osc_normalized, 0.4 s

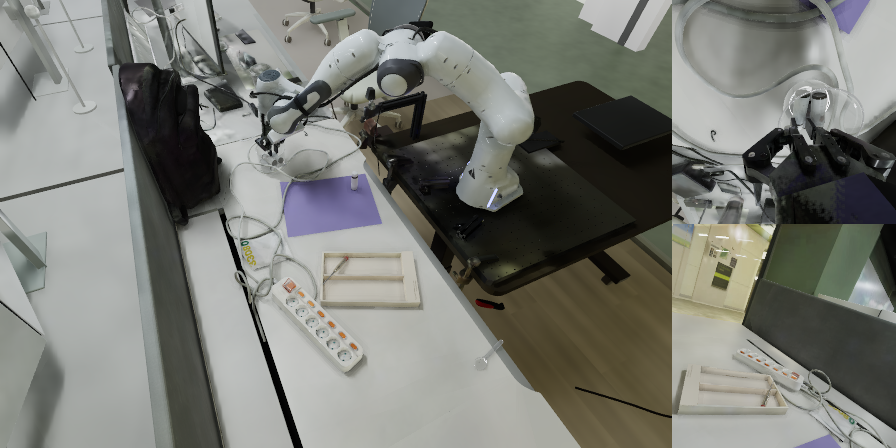R 559 -524 51, 4 -16 -99, 97 25 -1, 24. Camera 826 691 1018, -26 -60 -75, -92 40 0

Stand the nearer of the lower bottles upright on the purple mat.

[0.025, -0.020, 0.000, -0.018, 0.061, 0.004, 0.44]
